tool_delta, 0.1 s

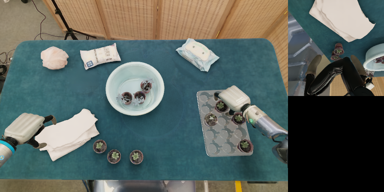R 330 807 271, -23 96 -12, -49 -1 87, 66, tips -22 86 128, -36 141 144, -29 81 87, -42 78 75, -55 82 61. L -361 682 131, 50 85 -15, 28 0 96, 69, tips 33 80 127, 49 139 137, 46 76 89, 53 76 66, 69 76 56. Camera 859, -2 93 37, 100 2 0

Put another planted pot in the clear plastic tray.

R501500497500500500507t500500500i500499500 L500500500500500500504t500500500i500499500
